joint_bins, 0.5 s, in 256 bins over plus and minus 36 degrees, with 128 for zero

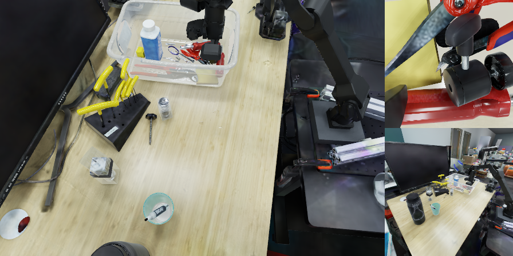R joints -29 139 120 -74 0 -25, 401 -218 61, -4 3 -100, -6 -100 -2, 69. Camera 429 404 701, 3 -45 -89, -100 -7 0

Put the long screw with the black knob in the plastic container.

145 92 125 120 135 110 102
